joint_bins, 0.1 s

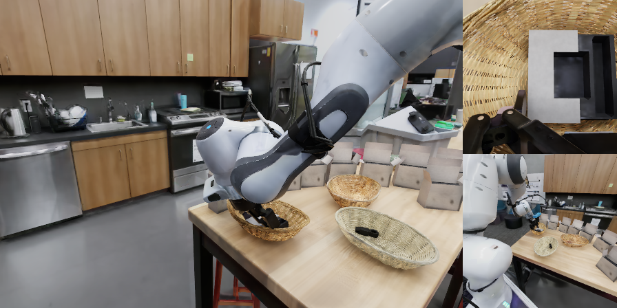R joints 18 23 7 -111 -37 121 -54, 566 153 17, 8 -48 -87, -98 -21 3, 88. Camera 77 516 423, 84 -45 -31, -47 -88 1

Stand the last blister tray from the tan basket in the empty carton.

128 127 128 127 128 129 128 255
